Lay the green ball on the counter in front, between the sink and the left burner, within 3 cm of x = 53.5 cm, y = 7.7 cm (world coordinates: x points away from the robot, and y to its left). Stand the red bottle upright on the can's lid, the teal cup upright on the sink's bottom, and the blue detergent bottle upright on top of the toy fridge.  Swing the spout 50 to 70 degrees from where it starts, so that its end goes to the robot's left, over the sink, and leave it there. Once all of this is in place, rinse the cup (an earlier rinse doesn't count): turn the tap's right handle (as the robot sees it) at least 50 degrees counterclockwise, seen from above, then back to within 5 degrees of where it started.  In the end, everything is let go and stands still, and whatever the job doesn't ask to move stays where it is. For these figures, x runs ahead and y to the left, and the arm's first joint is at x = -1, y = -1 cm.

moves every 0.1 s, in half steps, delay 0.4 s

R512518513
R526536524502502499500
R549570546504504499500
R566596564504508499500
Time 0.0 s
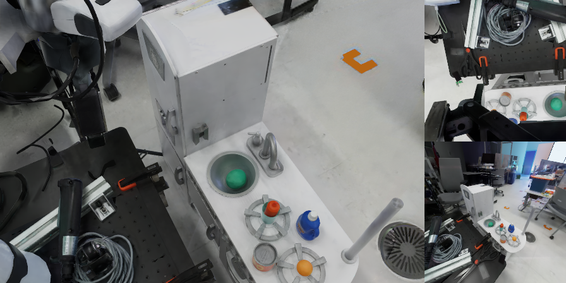C558 R455625331497597476464522591087e361555277

R576614576504510501500
R582622580504510501500
R584622582505512503500
R585622584505512503500
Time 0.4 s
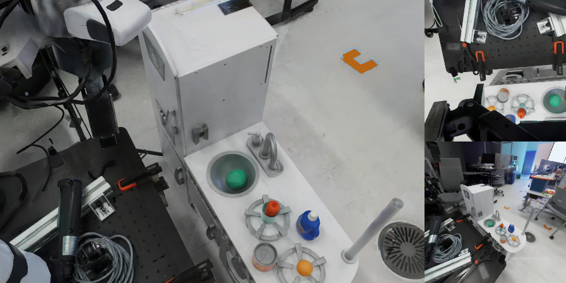C558 R461632335500598478465521591087e366552280

R587620585505512503500
R590616588504510501500
R595614589504510499495
R597616589504510499495
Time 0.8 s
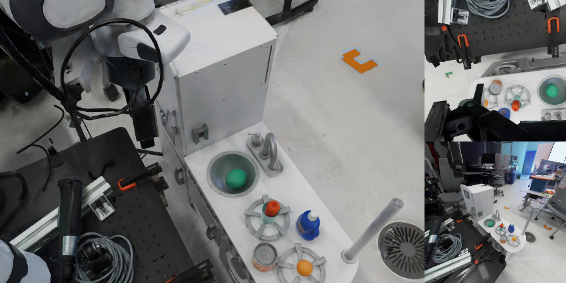C558 R472650346500598481468518593087e382546289

R597618591504510501495
R600620592504510501500
R598624592506510500500
R597628591506510500500
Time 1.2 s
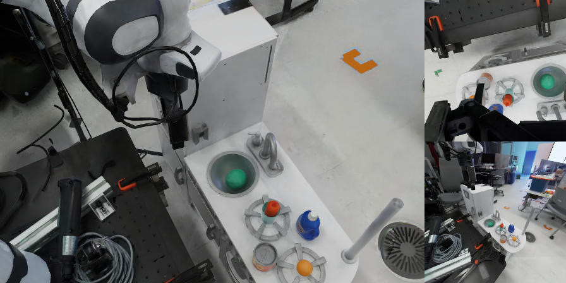C558 R483667357500599484472515595082e403544300

R592636588506510500500
R589640583506510498500
R583646578506510498500
R576650576506510498500
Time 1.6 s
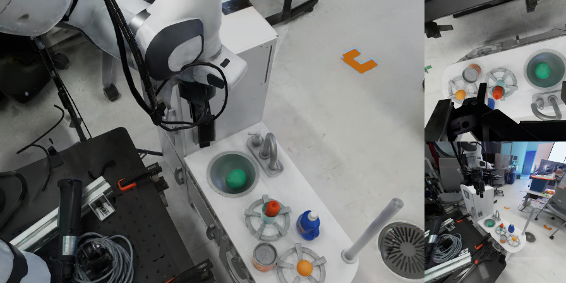C558 R495684368501599487476513596081e426549309

R569654572505510496500
R564658569505510496500
R558662562505510494495
R552664558505508494495
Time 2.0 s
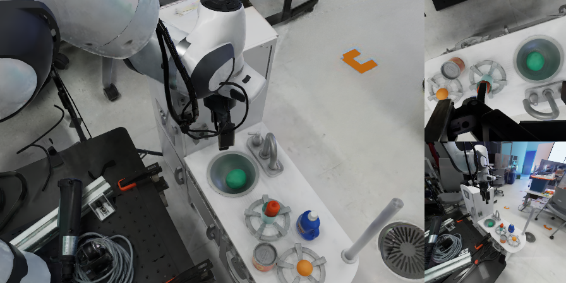C558 R505704378500600491480509598081e446561317

R549666553504508493495
R544668550504508493500
R541668547504508493500
R540670545504508493500
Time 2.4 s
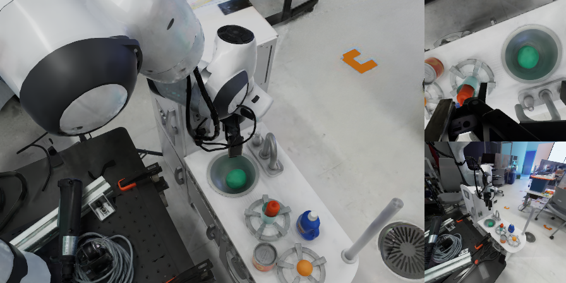C558 R511726385500600494484506599076e459577326

R539662543504508491500
R539656543505508490500
R536634539504506491500
R535616536504506493500
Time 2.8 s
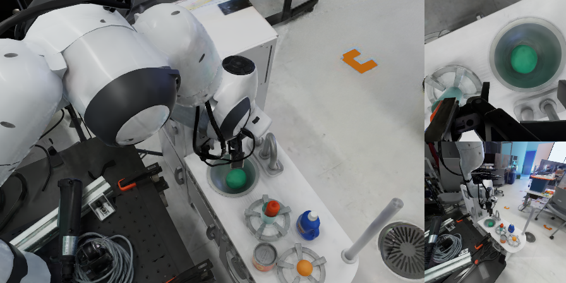C558 R513749390501600497488503599075e466596334

R534586532502504493500
R533562526502504493500
R527538521502504493500
R522520519500502494500
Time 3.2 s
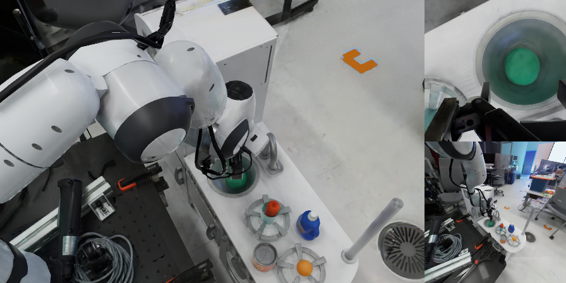C558 R515770393502600499491501600075e469614339

R519510515500502494500
R516506512
R513506509
R512506507
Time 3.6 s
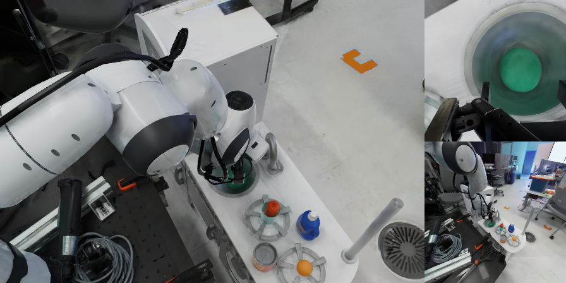C558 R517777395503600500492500600075e469623340

R510506505
R506506505
R503504503
hold
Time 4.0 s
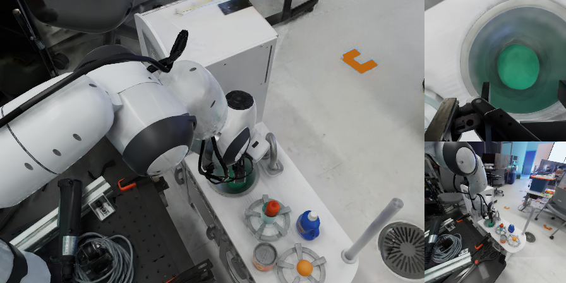C558 R518777396504600500492500600075e469624340

hold
hold
hold
hold
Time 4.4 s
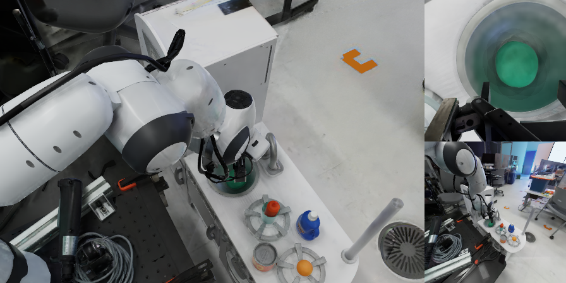C558 R519778397505600500493500600075e468625341

hold
R496518499
R494538502
R494556502
R497570503
R500576506
R504576507
R507568508
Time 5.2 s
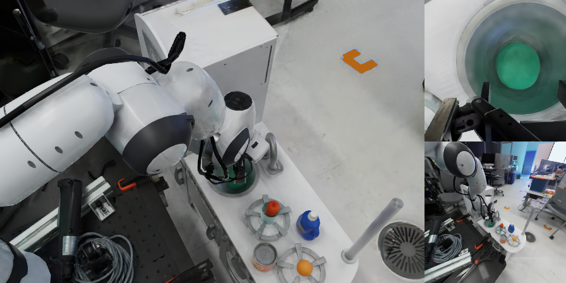C558 R518781396505600500493501600075e468628341

R509558508
R510538507
R510522507
R510510505
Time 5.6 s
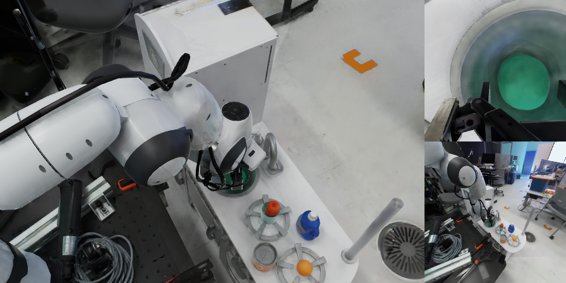C558 R517791396504600500495500600075e467637341

R507502504
R505500503
hold
R500502500498496501460
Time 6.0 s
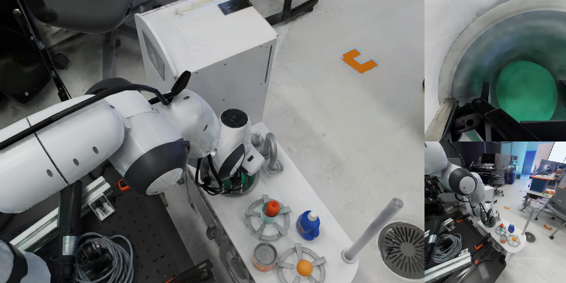C558 R518796397505600501495499600075e465643341

R499502498498498501460
R498502499498500501460
R499502498498500501460
R499500498498500501460
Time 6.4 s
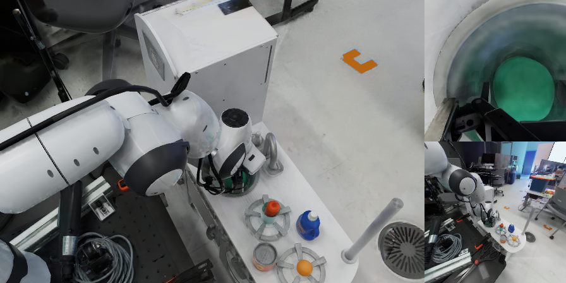C558 R519795397506600501493499600072e465644341

R499500498498500501460
R499500498500500500460
hold
hold
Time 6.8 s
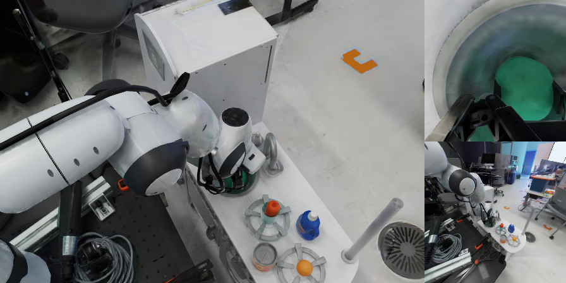C558 R518796397505600500493500600052e465644341

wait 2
R491484490
R480468483
R481446485
R483424486
R490406493
R490396495
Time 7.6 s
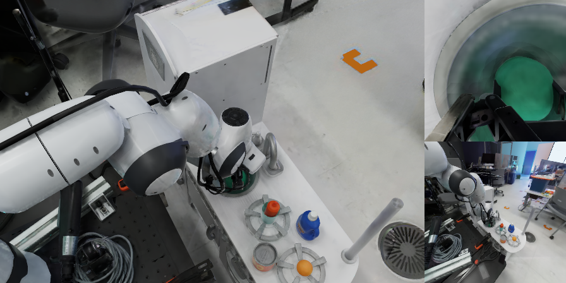C558 R518796397506600500493500600052e465642341

R490400495
R487410491
R482434489
R479456485
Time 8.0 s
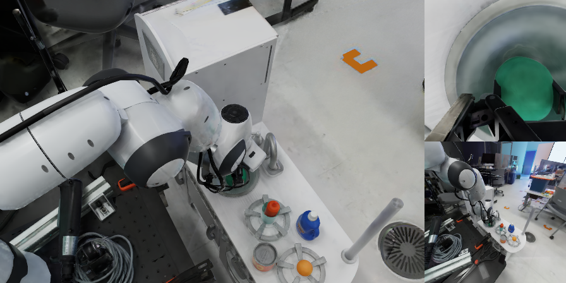C558 R519788397506600501491500600052e466635342

R478472483
R481480485
R484482488
R485484490
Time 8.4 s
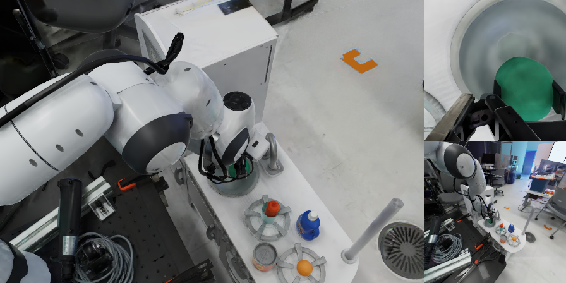C558 R520779398507600501491500600052e467627342

R487488491
R490494495
R495500497
hold
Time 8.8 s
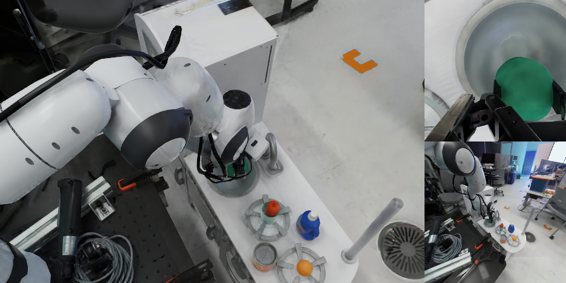C558 R518777397506600500493500600052e467624342

R502506501
R504504501
R505504503
R503504503
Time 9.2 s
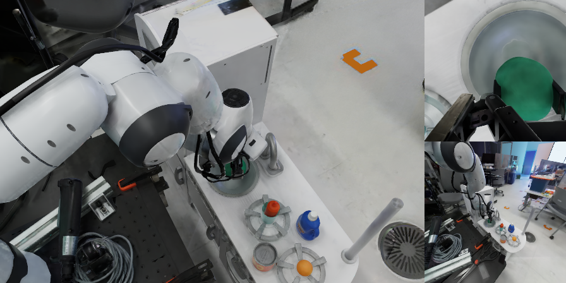C558 R517776396505600500493501600052e467621342

R503504503
R501504504
R501504504
R501504504
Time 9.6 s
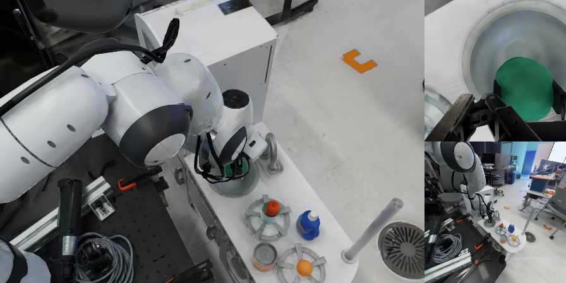C558 R517776396505600500493500600052e467621342

R499502475501498502490
R495498445501494504490
R492496438499494504490
R487492418500490506490
R483484413500488506490
R481478414500488506490
R482476432499490504490
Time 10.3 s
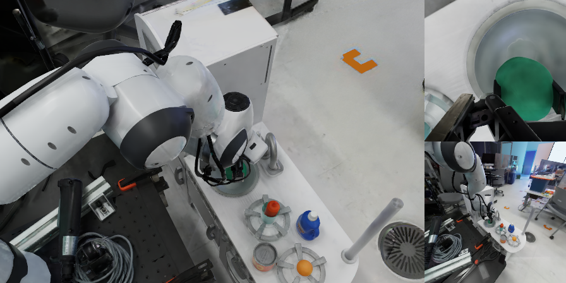C558 R517777391505600500492500600052e469621340

R481484443497490505490
R482490453497490505490
R484496459499490504490
R487498462499490502490
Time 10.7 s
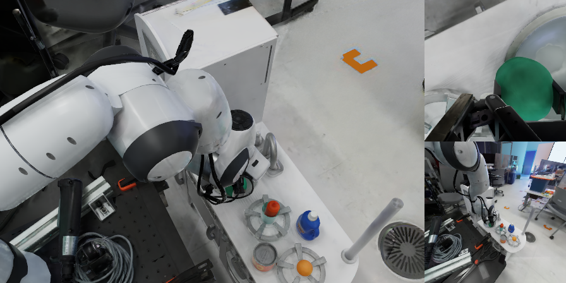C558 R517778380503600501489500599052e472619335

R492496471499492502490
R493498475499492502490
R494500479499492502490
R494502481499494502490
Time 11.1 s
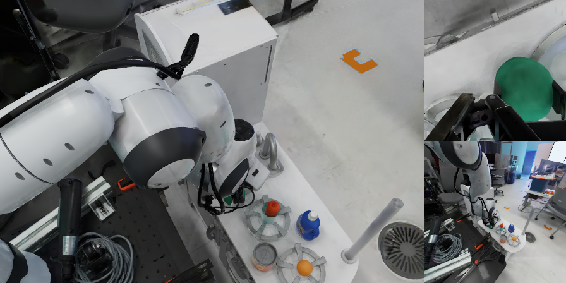C558 R515778374501600500487500599052e473618332

R494506479501494502490
R494510479500494500490
R495510483500494500490
R496508487500494500490
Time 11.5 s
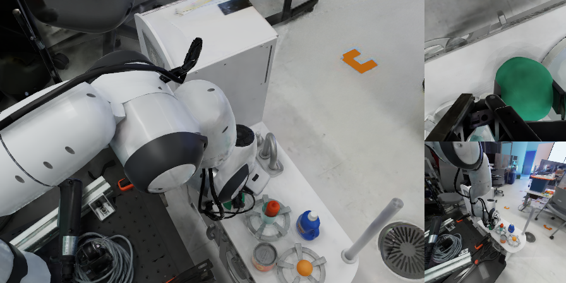C558 R515779372500600500485500599052e474618331

R497504490500494500490
R500502492
R500500492
R500500492500494500527
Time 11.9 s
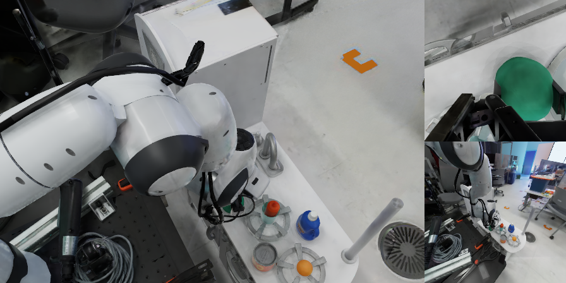C558 R514780370500600500485500599052e474618330

R498500494500496500527
R498500494501498502527
R498500499501500502520
R500498500500500500510
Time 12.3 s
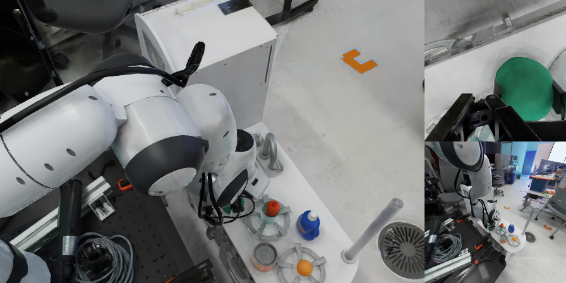C558 R514780370500600500483500599052e475618330

R499498502
R497498503
R497498503
hold
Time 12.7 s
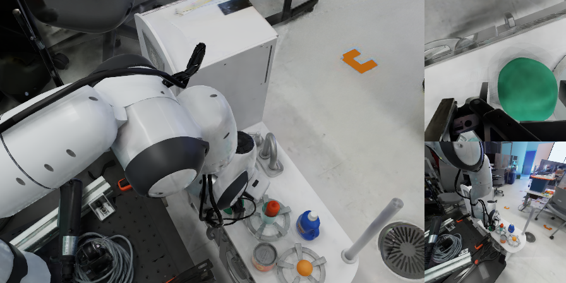C558 R514780368500600500482500598079e475618330

hold
hold
hold
hold
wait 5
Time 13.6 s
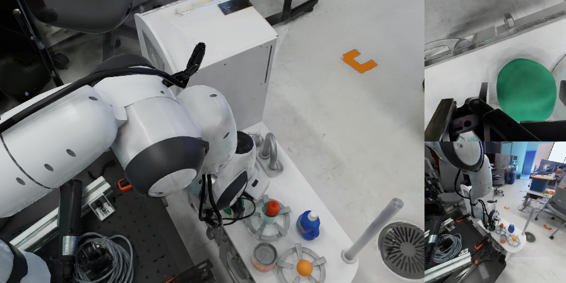C558 R514780369500600500482500598078e475618330

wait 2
R491464490498496501500
R480430481498490501500
R503392474498482501495
R530364468498476501495
R567358458498472501493
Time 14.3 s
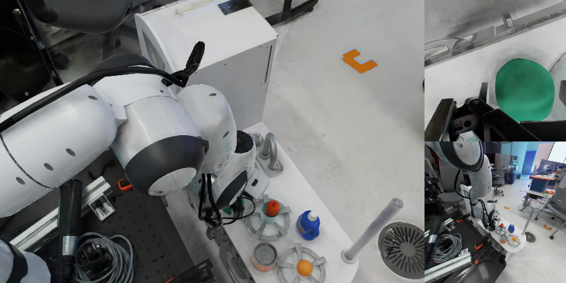C558 R514780369500600500482500598078e474616330

R589364449499472502500
R590400451499474504494
R577438457499478504500
R560470470499482504500
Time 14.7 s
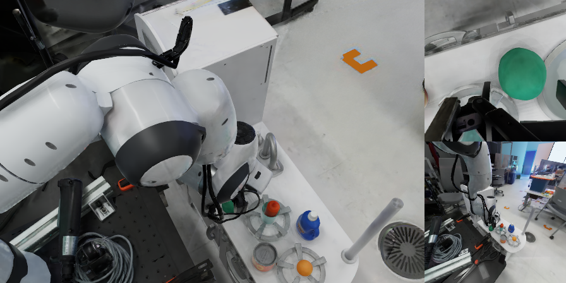C558 R518764367501600500474500597072e474605326

R549488484499486502500
R544496493499488502500
R539500497501490502500
R537502498501492502500
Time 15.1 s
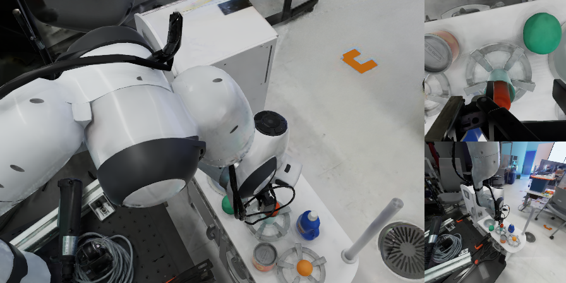C558 R530750360501600500465500594066e475596316

R536506496501494502500
R536508496501494502500
R537510498
R537512498
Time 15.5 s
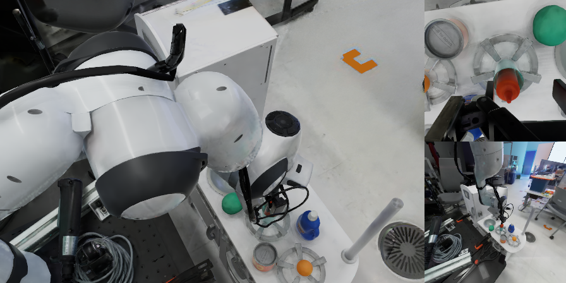C558 R534748359500600500461500592066e475595313

R537512498501494502500
R531514499
R525514501
R519514501
